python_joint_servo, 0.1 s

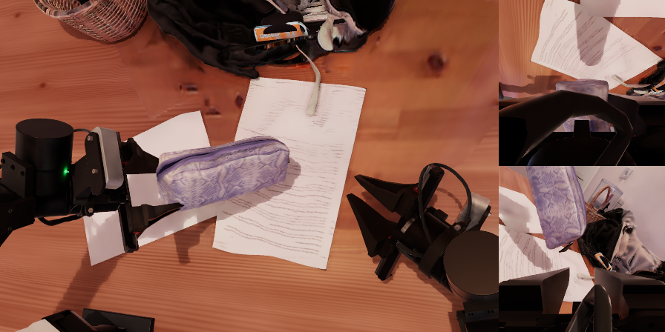R joints 13 76 5 61 -38 135, 257 -129 129, 59 80 -15, 71 -41 57, 29. L joints -22 74 59 -46 27 34, 249 117 172, 20 -58 -79, 93 37 -4, 54. Camera 150 -250 744, 20 40 -89, 9 -92 -39
right.servo_j([0.232, 1.328, 0.084, 1.059, -0.670, 2.352])
right.gripper.move(0.029)
left.servo_j([-0.390, 1.293, 1.029, -0.811, 0.471, 0.598])
left.gripper.move(0.054)

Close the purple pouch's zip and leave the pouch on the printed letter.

right.servo_j([0.304, 1.524, 0.130, 1.274, -0.606, 2.502])
right.gripper.move(0.028)
left.servo_j([-0.468, 1.355, 1.208, -0.969, 0.365, 0.505])
left.gripper.move(0.013)
